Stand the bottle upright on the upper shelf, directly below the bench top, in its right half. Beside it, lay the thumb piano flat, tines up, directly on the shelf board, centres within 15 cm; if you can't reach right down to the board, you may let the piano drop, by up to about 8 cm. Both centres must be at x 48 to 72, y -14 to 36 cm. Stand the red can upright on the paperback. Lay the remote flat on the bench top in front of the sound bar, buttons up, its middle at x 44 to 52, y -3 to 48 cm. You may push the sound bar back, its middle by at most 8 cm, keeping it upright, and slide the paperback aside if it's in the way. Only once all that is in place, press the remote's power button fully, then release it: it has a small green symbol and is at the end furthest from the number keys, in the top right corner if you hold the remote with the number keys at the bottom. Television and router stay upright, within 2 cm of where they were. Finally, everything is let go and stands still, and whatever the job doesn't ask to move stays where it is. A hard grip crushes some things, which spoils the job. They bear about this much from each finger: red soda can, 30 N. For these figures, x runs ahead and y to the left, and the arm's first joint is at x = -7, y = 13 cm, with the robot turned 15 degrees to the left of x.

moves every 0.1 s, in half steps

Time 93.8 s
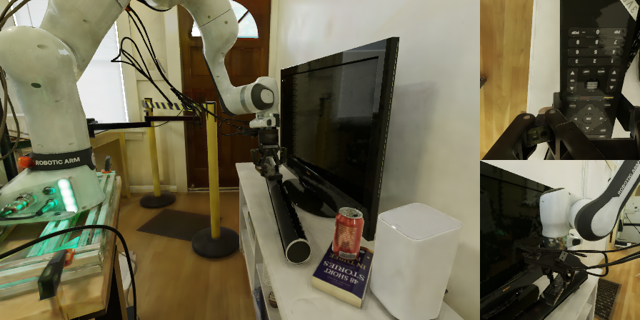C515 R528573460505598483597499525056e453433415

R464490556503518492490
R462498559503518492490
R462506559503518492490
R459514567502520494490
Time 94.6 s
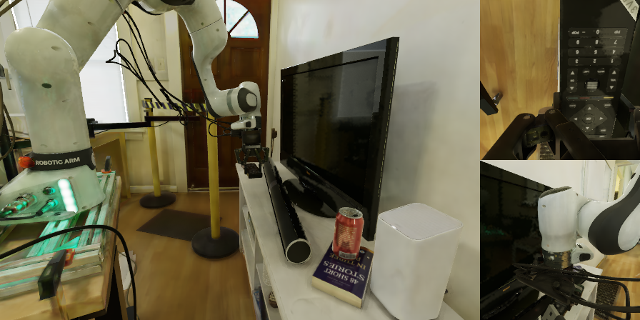C515 R513578473505598482599498514056e449434423

R516582528504508495490
R525588530504508495490
R532586530505508494490
R538586529505506494490
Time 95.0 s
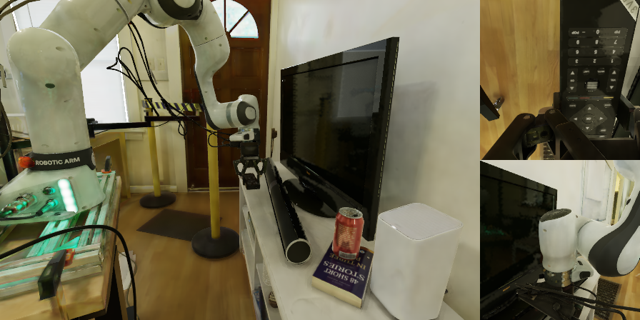C515 R512590473504598481599498513056e452441428

R538572527505506494490
R536564525505504494490
R536556525505504494490
R535550527505504494490
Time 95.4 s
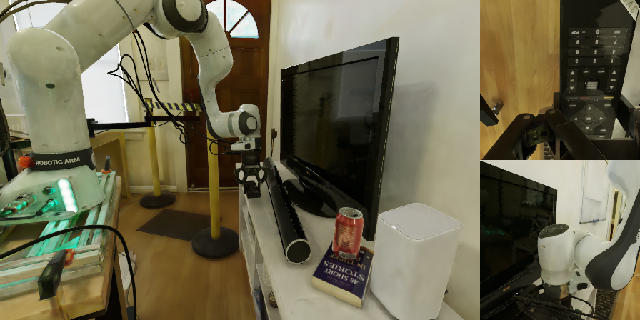C515 R513598474504598482599498512056e455447430

R533546526503504492490
R532542524503504492490
R531532522503504492490
R531530522503504492490
